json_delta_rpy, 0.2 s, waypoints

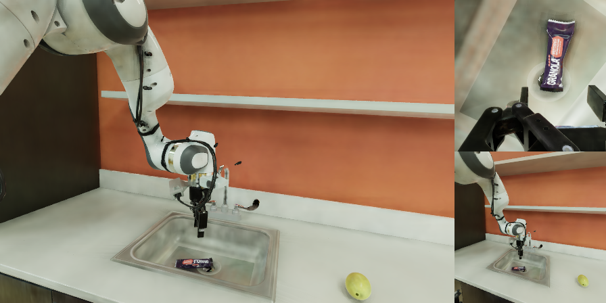R 593 -89 150, -1 0 -100, 84 53 -1, 67. Camera -81 -349 551, 96 25 -16, 26 -96 6

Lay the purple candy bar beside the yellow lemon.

{"arm": {"position": {"x": 15.2, "y": 19.6, "z": -74.1}, "rotation": {"roll": -0.2, "pitch": -0.8, "yaw": -3.2}, "grip": 0.76}}
